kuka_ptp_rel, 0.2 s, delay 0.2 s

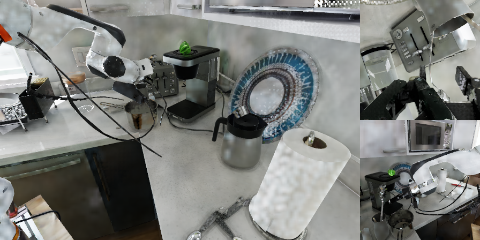R joints 36 10 -22 -112 108 160 -90, 720 197 228, 75 50 -42, -35 85 39, 45. Camera 127 -544 548, 64 56 -52, 64 -77 -3

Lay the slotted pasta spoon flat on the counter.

PTP_REL {A1 -0.31, A2 1.66, A3 0.00, A4 1.48, A5 0.40, A6 -1.01, A7 0.09}
GRIP(44.9)
